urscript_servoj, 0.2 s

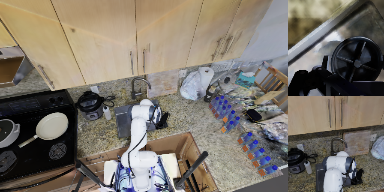R joints -8 43 -18 -123 3 162 -82, 459 -283 45, -11 -18 -98, -86 51 0, 87. Camera -342 21 1596, 63 -10 -77, -16 -99 0
servoj([-0.1405, 0.7567, -0.3091, -2.1424, 0.0445, 2.8277, -1.4283])
rq_move(4)

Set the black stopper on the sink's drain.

servoj([-0.1395, 0.7577, -0.3098, -2.1434, 0.0440, 2.8290, -1.4260])
rq_move(81)
